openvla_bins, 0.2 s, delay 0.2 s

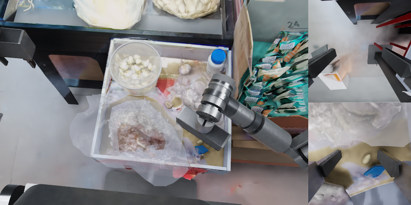R 146 107 946, 7 28 96, 81 54 -22, 64. L -416 -122 895, -1 35 94, 100 9 -2, 80. Camera 943, 0 -35 -94

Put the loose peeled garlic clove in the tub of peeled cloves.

129 128 129 128 128 128 204 128 128 128 128 128 128 255
